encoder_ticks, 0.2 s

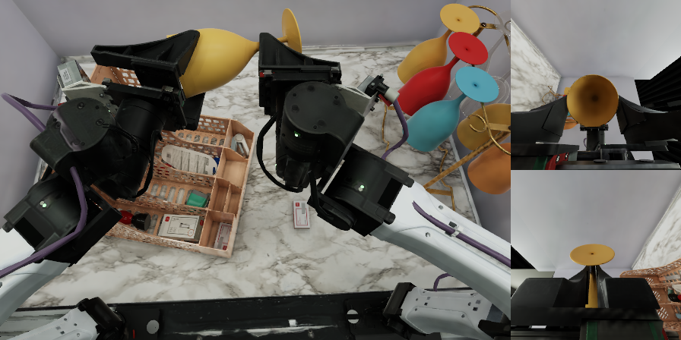R joints 53 81 81 1 57 87, 355 -45 448, 100 -8 -1, -2 -2 -100, 10. L joints -43 69 72 -4 -27 -90, 333 66 445, 97 -26 -1, 1 -1 100, 87. Camera 17 -9 797, 40 -1 -92, -5 -100 -1
2650,2969,2973,2059,2698,3042,10,1562,2829,2871,1998,1742,1023,87

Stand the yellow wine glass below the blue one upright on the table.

2650,2969,2973,2059,2698,3042,0,1562,2829,2871,1998,1742,1023,83
